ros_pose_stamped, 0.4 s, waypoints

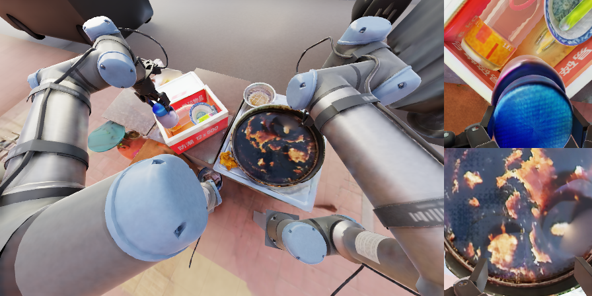R 475 -239 285, 0 0 -100, 100 -2 0, 87. L 441 411 315, 0 0 -100, -9 -100 0, 73. Camera 82 2 767, 38 15 -91, 17 -98 -9
right_pose: {position: {x: 0.4747, y: -0.2395, z: 0.2849}, orientation: {x: 0.714, y: 0.700, z: -0.002, w: 0.000}}
right_gripper: {position: 0.0872}
left_pose: {position: {x: 0.4412, y: 0.4108, z: 0.3148}, orientation: {x: 0.999, y: -0.044, z: -0.001, w: 0.001}}
left_gripper: {position: 0.0726}

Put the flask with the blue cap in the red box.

right_pose: {position: {x: 0.4748, y: -0.2394, z: 0.2847}, orientation: {x: 0.714, y: 0.700, z: -0.002, w: 0.001}}
right_gripper: {position: 0.0870}
left_pose: {position: {x: 0.4356, y: 0.3971, z: 0.3084}, orientation: {x: 0.999, y: -0.032, z: -0.001, w: 0.000}}
left_gripper: {position: 0.0322}
